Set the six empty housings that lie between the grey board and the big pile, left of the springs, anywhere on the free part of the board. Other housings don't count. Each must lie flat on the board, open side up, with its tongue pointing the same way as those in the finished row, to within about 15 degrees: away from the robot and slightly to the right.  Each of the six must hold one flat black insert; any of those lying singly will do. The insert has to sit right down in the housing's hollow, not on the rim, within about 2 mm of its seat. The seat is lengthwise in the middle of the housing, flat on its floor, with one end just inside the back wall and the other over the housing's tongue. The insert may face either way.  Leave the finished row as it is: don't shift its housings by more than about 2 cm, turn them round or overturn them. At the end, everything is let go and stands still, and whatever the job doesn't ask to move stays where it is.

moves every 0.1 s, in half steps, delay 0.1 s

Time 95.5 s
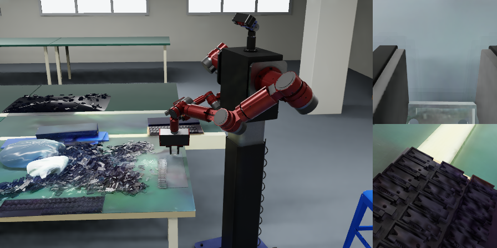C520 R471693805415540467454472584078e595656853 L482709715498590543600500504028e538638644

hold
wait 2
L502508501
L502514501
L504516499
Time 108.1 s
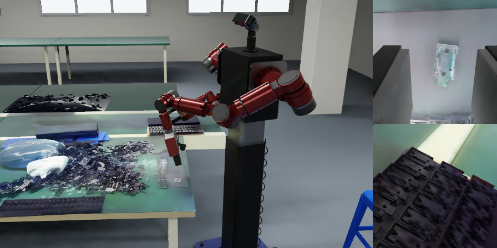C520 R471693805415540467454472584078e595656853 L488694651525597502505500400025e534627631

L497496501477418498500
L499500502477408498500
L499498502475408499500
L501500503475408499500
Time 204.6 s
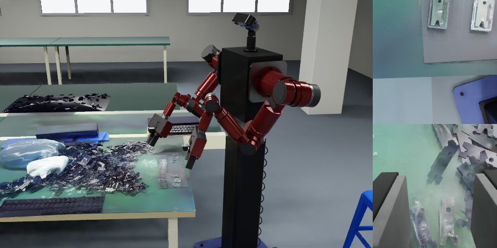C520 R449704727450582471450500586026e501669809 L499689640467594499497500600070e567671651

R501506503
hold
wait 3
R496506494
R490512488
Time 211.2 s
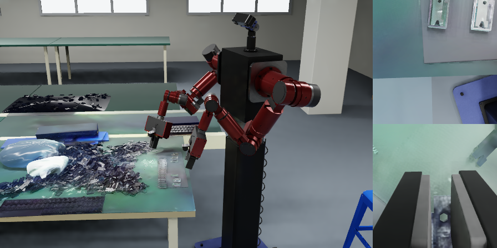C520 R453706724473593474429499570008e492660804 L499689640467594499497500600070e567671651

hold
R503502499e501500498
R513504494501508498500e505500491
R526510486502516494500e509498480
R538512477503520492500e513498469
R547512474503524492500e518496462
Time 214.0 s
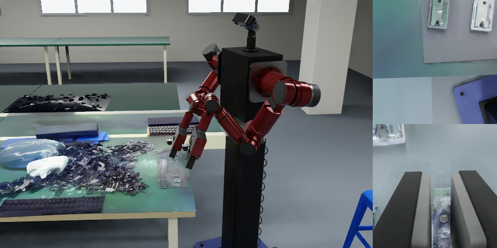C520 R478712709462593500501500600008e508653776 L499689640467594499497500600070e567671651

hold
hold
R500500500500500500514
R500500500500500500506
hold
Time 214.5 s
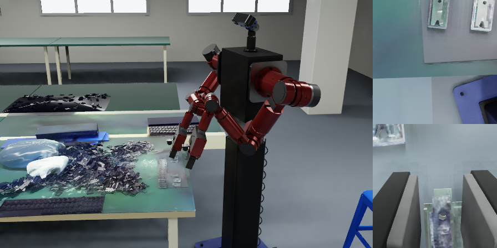C520 R478712709462593500501500600017e508653776 L499689640467594499497500600070e567671651

hold
hold
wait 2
R500490500
R500478500
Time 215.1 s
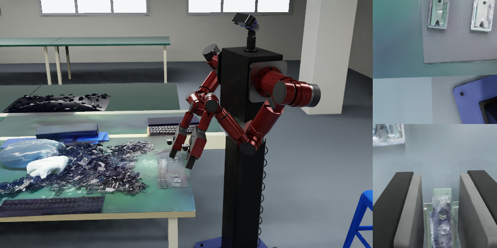C520 R478711709462593501501500600015e508653776 L499689640467594499497500600070e567671651

R503474499
R505474498
R503484497
R501494498
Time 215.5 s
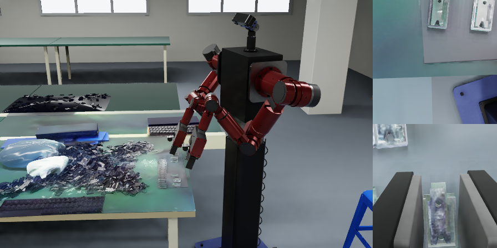C520 R479707710462593501501500600015e507652775 L499689640467594499497500600070e567671651

hold
hold
hold
R492502506500498500500e493502508
R472508518501488498500e475510529
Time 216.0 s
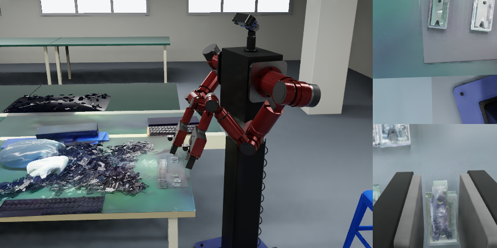C520 R479706710462593500501500600015e506652777 L499689640467594499497500600070e567671651

R449514537501476496500e455516556
R431514556501470496500e439520580
R421508572500468500500e436518596
R421502578499468502500e441514604
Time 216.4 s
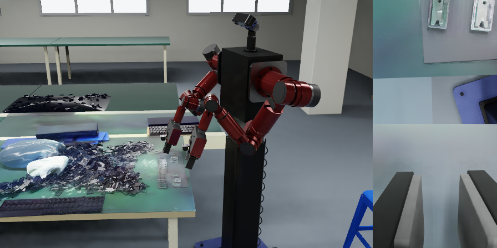C520 R468708718465593493481500598015e497655788 L499689640467594499497500600070e567671651

R433496576499470502500e452508600
R450492563499476504500e467504582
R468494542501486504500e482500551
R487498519e493500521
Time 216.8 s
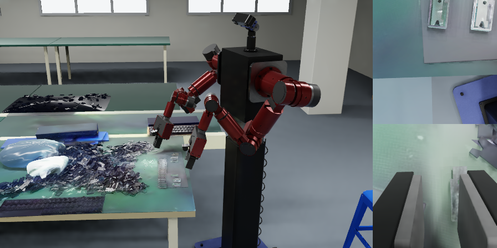C520 R456707731465593485461500592015e488656806 L499689640467594499497500600070e567671651

R499500504
hold
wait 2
R498508499
R497518501
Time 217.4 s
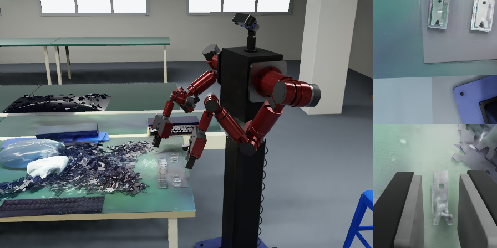C520 R455707732465592485460500592014e488657808 L499689640467594499497500600070e567671651

R497522501
R497520501500498500500
R498512499
R498512499
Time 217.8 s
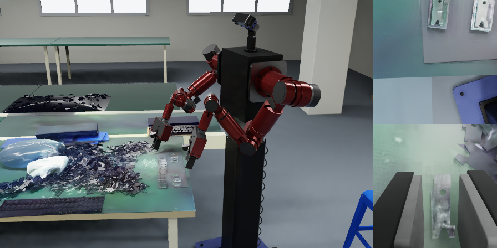C520 R454711732465592484459500591014e488658809 L499689640467594499497500600070e567671651

R496514499
R498514499
R498510499
R500506500
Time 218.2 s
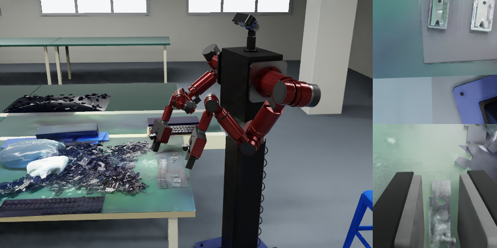C520 R454714732465592484459500591014e489658809 L499689640467594499497500600070e567671651

R500502500500500500495
R500502500500500500495
R500500500500500500495
R500500500501500498495
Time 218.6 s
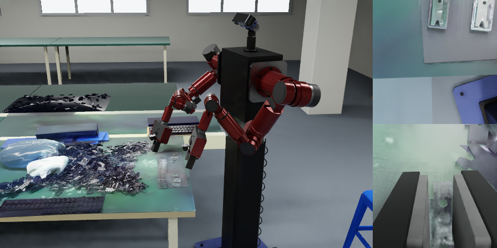C520 R454714732465592484459500591009e489658809 L499689640467594499497500600070e567671651

R501500498500500500495
R501500498500500500495e507506498
R502502501501500498495
R501490498500498500508
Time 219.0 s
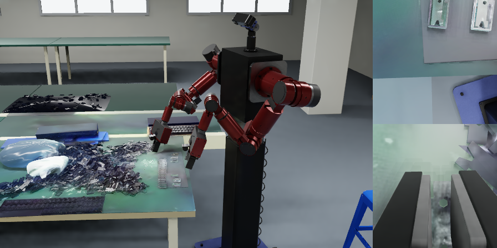C520 R454714732465593485459500591008e489658808 L499689640467594499497500600070e567671651

R500478500
R503474499
R505474498
R503484497
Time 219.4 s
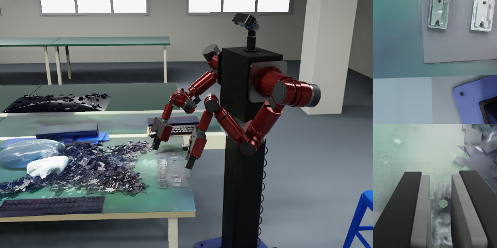C520 R454710732465593485458500591008e489658808 L499689640467594499497500600070e567671651

R499494497
hold
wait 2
R506502494500504500500e510506491
R528506480500512500500e530518468
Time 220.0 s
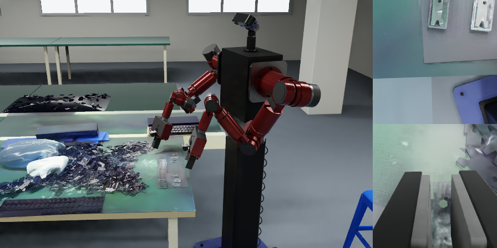C520 R455709731465592485459500591008e490658806 L499689640467594499497500600070e567671651

R557508465500520500500e558532444
R582506455498528499500e584538426
R602502453496534499500e603534420
R612496459499534497500e611524421
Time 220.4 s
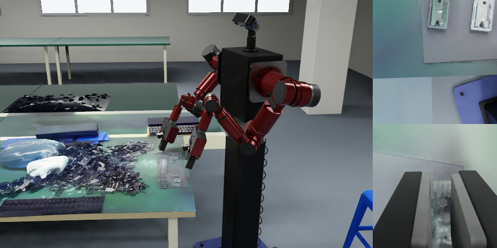C520 R466709725461592491476499597008e502663795 L499689640467594499497500600070e567671651

R608488471499532496500e608512430
R590486479498528495500e589504447
R560490487499518496500e556498469
R526496492499506497500e522498487
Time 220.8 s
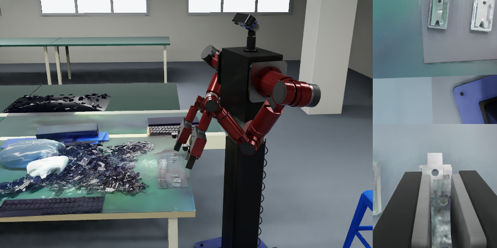C520 R485707720462592500498499600008e521666783 L499689640467594499497500600070e567671651

R505500498
hold
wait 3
R487510500e496498501
R462530499e483498505
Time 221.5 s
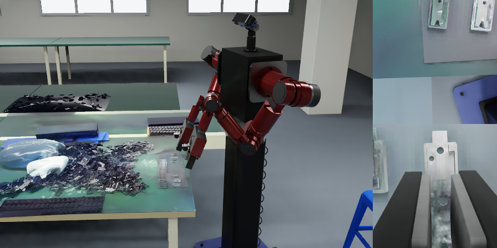C520 R486707720462593500500500600008e523666782 L499689640467594499497500600070e567671651

R457532502502502501500e479498505
R477514505e489498502
R493502502
hold
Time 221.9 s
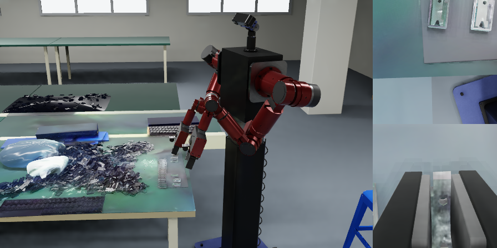C520 R481712720462593501501500600008e520666782 L499689640467594499497500600070e567671651

hold
hold
R500500500500500500514
R500500500500500500505
hold
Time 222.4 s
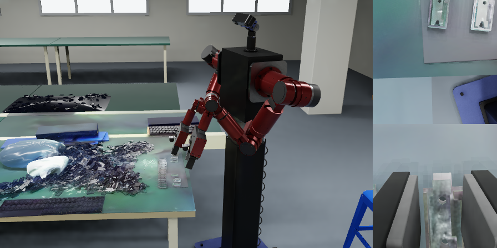C520 R481712720462593501501500600017e520665782 L499689640467594499497500600070e567671651

hold
hold
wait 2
R500488500
R500478500
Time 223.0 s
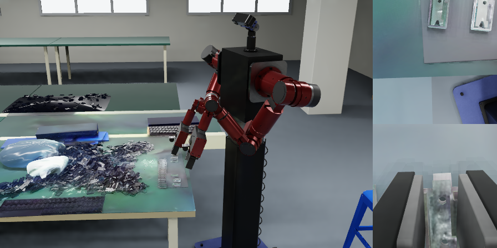C520 R480711720462593501501500600014e520665782 L499689640467594499497500600070e567671651

R503474499
R507474498
R505484498
R501496498e487496502
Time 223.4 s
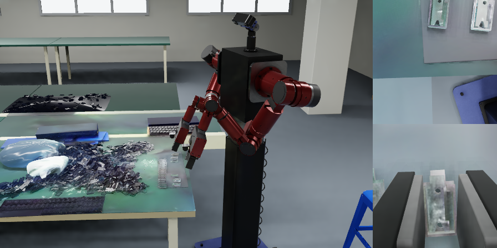C520 R481707720462593501502500600014e520664781 L499689640467594499497500600070e567671651

Re486498503
hold
hold
hold
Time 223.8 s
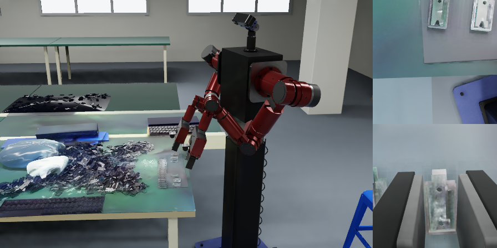C520 R481707720462593501501500600014e518664782 L499689640467594499497500600070e567671651

hold
hold
R492500497499496502500e492500504
R470504489497484503500e473500516
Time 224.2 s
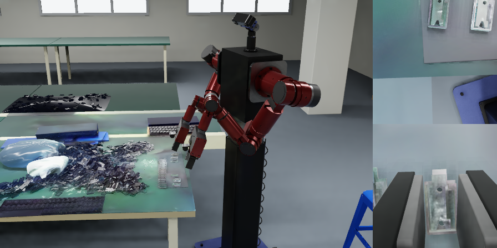C520 R481707720462592500501500600014e517664782 L499689640467594499497500600070e567671651

R442508484495470507500e449498531
R419510484495460513500e428492547
R403510487496452516500e413484558
R395506496498448516500e406474568
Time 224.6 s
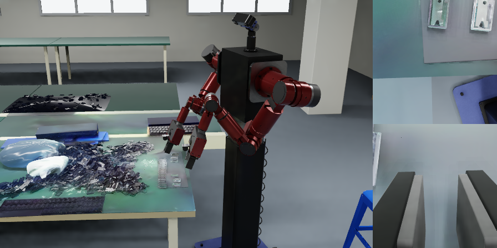C520 R469708715459590485475504597013e506663790 L499689640467594499497500600070e567671651

R395502507498446516500e405464576
R399498521499450515500e413456582
R405494534500458513500e424452581
R414490539500464513500e436450577
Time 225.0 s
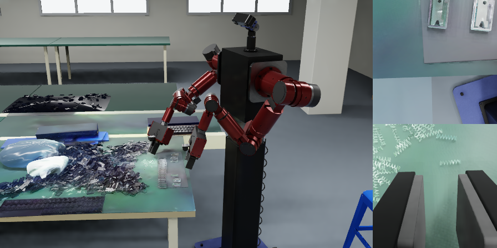C520 R450709715460585466439503580013e488655805 L499689640467594499497500600070e567671651

R429488538499472510500e450454567
R447488534497480508500e467464552
R466492524500488506500e482478534
R485498512e493492513
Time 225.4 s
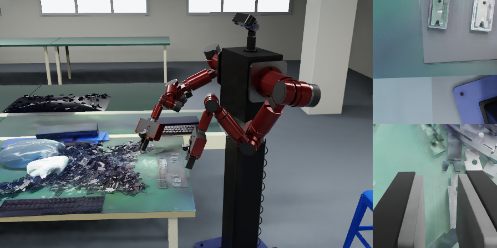C520 R437707721462582457425501567013e479647817 L499689640467594499497500600070e567671651

R497498503
hold
hold
hold
R497508497
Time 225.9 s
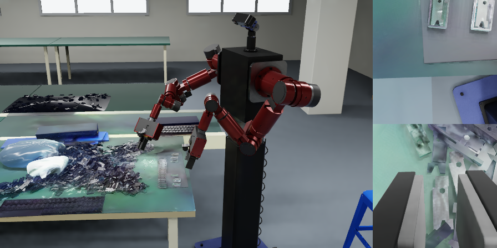C520 R436707722462582457425500566013e478646818 L499689640467594499497500600070e567671651

R492518493
R492522493
R494522492e520526486
R496522492e522530487
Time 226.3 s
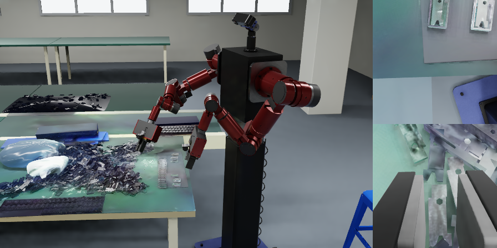C520 R434710721461581457425499566013e479647817 L499689640467594499497500600070e567671651

R503524492
R499514496
R499508497
R500500500
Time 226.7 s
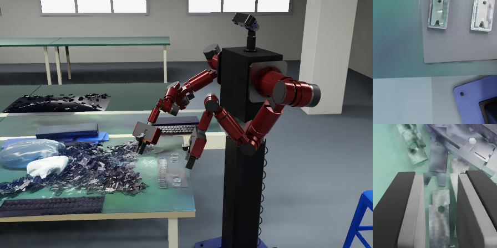C520 R434712720461581457425499566013e481650815 L499689640467594499497500600070e567671651

R500500500
R496504499
hold
hold
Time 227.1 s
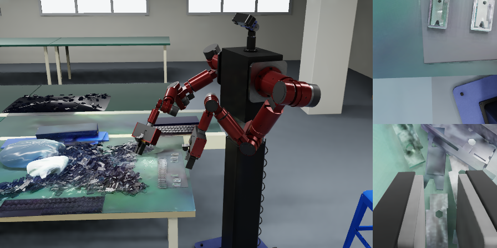C520 R433713719462582457425499566013e481650815 L499689640467594499497500600070e567671651

hold
R502500501500500500507
R502500501500500500507
hold
hold
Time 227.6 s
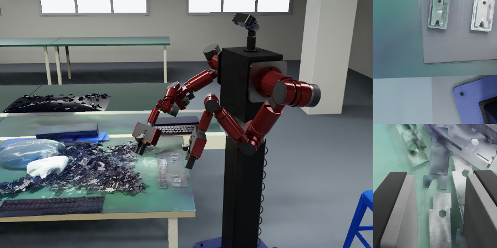C520 R434713719462581457424499566020e481651815 L499689640467594499497500600070e567671651

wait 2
R500502500
R503504499
R503504499
R503504499
R502502501498500499495e511514500
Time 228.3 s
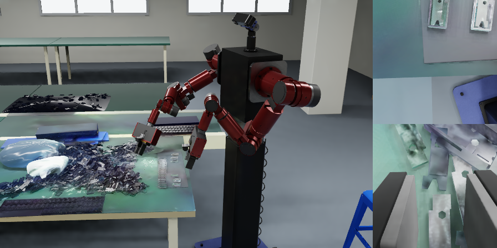C520 R433713719461581457424499565020e482651815 L499689640467594499497500600070e567671651

R502502501499500497495e511514500
R504504499501500498495
R503502499500500500495
R503502499500500500495
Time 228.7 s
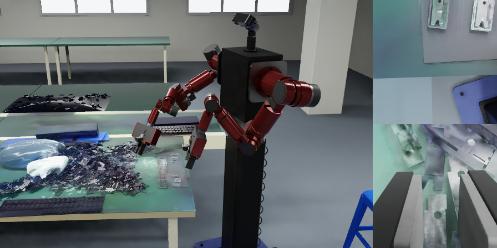C520 R433713719462581456424499565014e483652814 L499689640467594499497500600070e567671651

R504502499500500500495
R503502499499500497495
R503502499499502497495
R500500500500500500495
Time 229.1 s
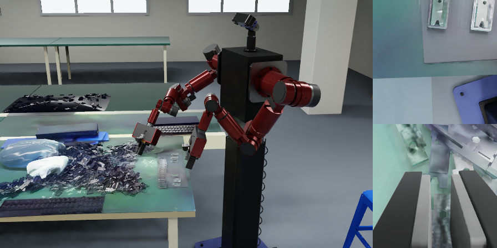C520 R434713719462581456424500565008e483652815 L499689640467594499497500600070e567671651

R501500498500500500495
R503500499500500500495
R502490501500500500508
R500480500
R501474496
R506472496
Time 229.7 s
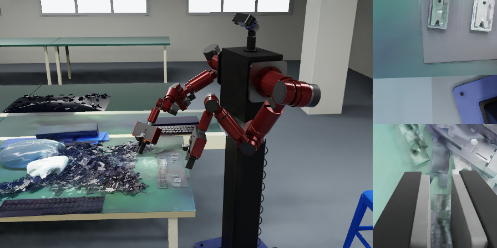C520 R434711719462582457424500565008e482652815 L499689640467594499497500600070e567671651

R508472494e505506498
R508472494e508510494
R513474492
R508474494
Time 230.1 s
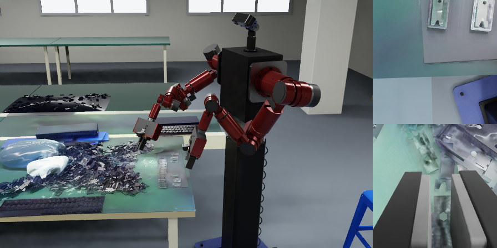C520 R436705719462582457425500566008e482652814 L499689640467594499497500600070e567671651

R506472494
R508472494
R506482496e506508494
R501494496e508510494
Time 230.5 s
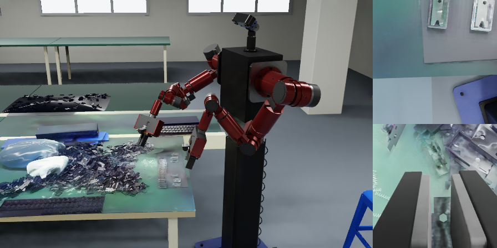C520 R437700718462582457424499565008e482651814 L499689640467594499497500600070e567671651

R503500497
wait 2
R503500497e499500496
R515506488501504496500e500498487
R529512478503508492500e503494473
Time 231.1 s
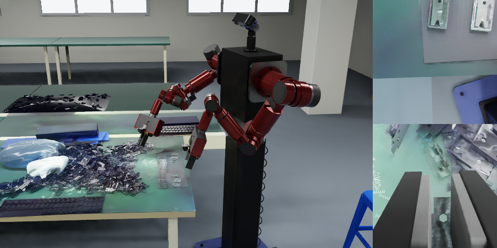C520 R438700718462582457425500566008e483652812 L499689640467594499497500600070e567671651

R542514471501510490500e504492465
R553518466503514486500e505490455
R562520463505518487500e509486444
R570518459507520487500e513484439
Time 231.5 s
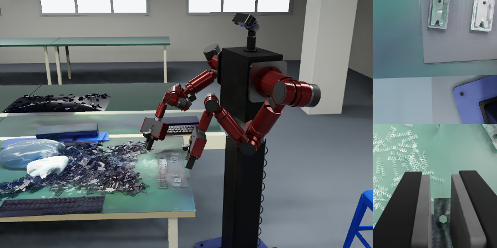C520 R448704712466586463432504573008e484650804 L499689640467594499497500600070e567671651

R573518462508524490500e518480432
R572514464506526494500e520478431
R571510468508526496500e524476432
R567504473506528500500e531474430
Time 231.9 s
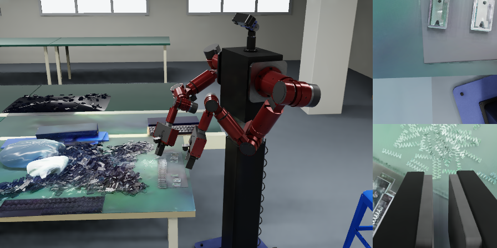C520 R463709705466591475447504585006e488646791 L499689640467594499497500600070e567671651

R564498476505530504500e534474434
R558494480504530508500e538474435
R551488482502530511500e541474440
R545486486502528513500e541474445
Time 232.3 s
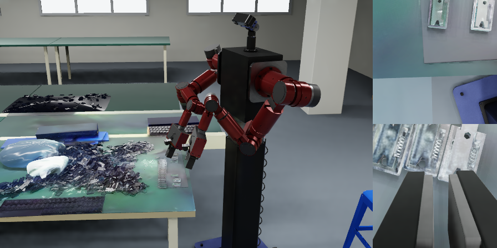C520 R475709702458590487469499595006e495641777 L499689640467594499497500600070e567671651

R538482488497526514500e538476454
R531480490495524515500e535478462
R524482492495520513500e533482467
R519482494496516511500e528486474
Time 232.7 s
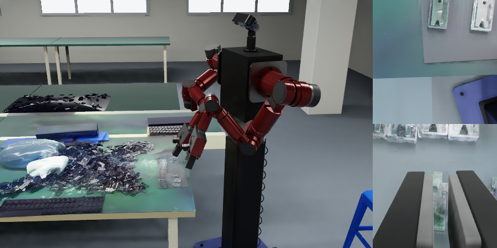C520 R483705700447585496488498599006e503636768 L499689640467594499497500600070e567671651

R515486495497512509500e521490482
R508492496496508505500e512494490
R503496497e503498497
hold
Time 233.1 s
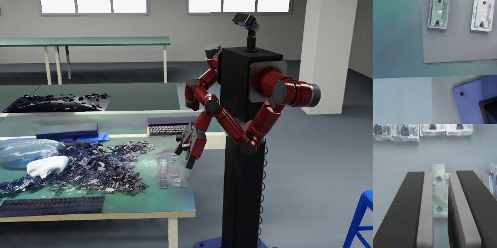C520 R485703699443582498496499600006e507634764 L499689640467594499497500600070e567671651

hold
hold
hold
R500500500499500502514
R500500500500500500509
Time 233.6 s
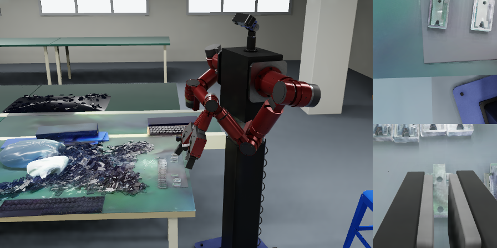C520 R485703699442582498496500600011e507634764 L499689640467594499497500600070e567671651

hold
hold
hold
hold
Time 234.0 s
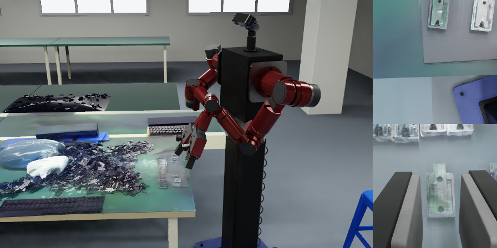C520 R485703699443582498496500600016e506635765 L499689640467594499497500600070e567671651

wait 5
R499502502500498500500e497502503
R492508506504492495500e485506512
R483516513508484490500e470512525
R474518518507478487500e456520540
R467518522505474485500e450524552
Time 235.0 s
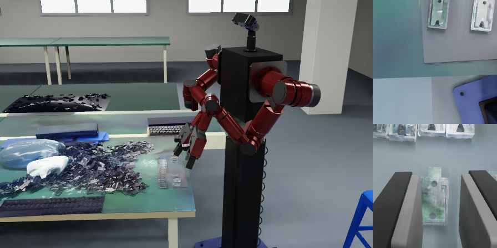C520 R483705701447585495486497599016e502636768 L499689640467594499497500600070e567671651

R459516526505470485500e446526561
R454510528503468486500e448526568
R451504531500470489500e451526572
R446498532496472492500e457524574
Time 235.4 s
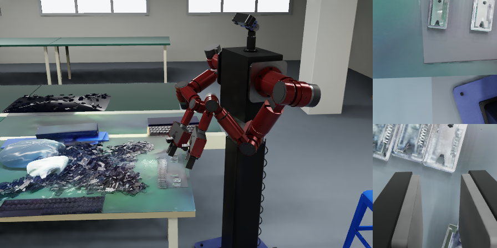C520 R474707705458590486462496593016e492641781 L499689640467594499497500600070e567671651

R449492531495474496500e464520570
R454488528496478501500e472516560
R464490523497484501500e481512546
R478494515497492501500e490508528
